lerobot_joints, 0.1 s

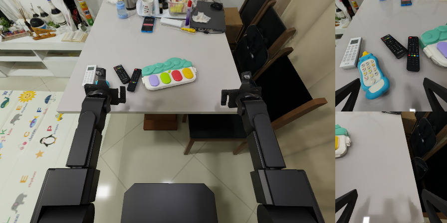R joints -7 9 0 -86 0 0 35, 613 -273 103, 84 -10 -53, -1 -99 16, 99. L joints 7 -8 0 87 2 0 -35, 618 261 114, 86 6 -51, 1 -99 -11, 99. Torso joints 14. Base. Camera 219 25 611, 50 -1 -87, 0 -100 1
{"right_j1.pos": -6.5, "right_j2.pos": 8.8, "right_j3.pos": 0.2, "right_j4.pos": -86.1, "right_j5.pos": 0.2, "right_j6.pos": 0.0, "right_j7.pos": 35.3, "right_grip.pos": 99, "left_j1.pos": 6.9, "left_j2.pos": -7.9, "left_j3.pos": -0.1, "left_j4.pos": 87.0, "left_j5.pos": 1.6, "left_j6.pos": -0.3, "left_j7.pos": -34.6, "left_grip.pos": 99, "t1.pos": 13.9, "forward.pos": 0.0, "left.pos": 0.0, "turn_left.pos": 0.0}

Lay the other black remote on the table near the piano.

{"right_j1.pos": -6.6, "right_j2.pos": 8.8, "right_j3.pos": 0.2, "right_j4.pos": -86.1, "right_j5.pos": 0.2, "right_j6.pos": 0.0, "right_j7.pos": 35.3, "right_grip.pos": 99, "left_j1.pos": 6.9, "left_j2.pos": -7.9, "left_j3.pos": -0.1, "left_j4.pos": 87.0, "left_j5.pos": 1.6, "left_j6.pos": -0.3, "left_j7.pos": -34.6, "left_grip.pos": 99, "t1.pos": 13.9, "forward.pos": 9.7, "left.pos": -2.1, "turn_left.pos": 0.0}
